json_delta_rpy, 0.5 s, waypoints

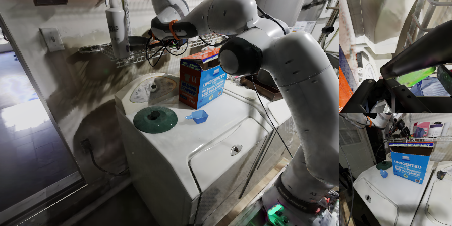R 834 -119 319, 34 -53 -78, 94 23 26, 63. Camera 13 518 566, 65 -48 -58, -59 -81 1

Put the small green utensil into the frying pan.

{"arm": {"position": {"x": 3.7, "y": -0.2, "z": 0.0}, "rotation": {"roll": 0.2, "pitch": -1.4, "yaw": -0.6}, "grip": 0.72}}
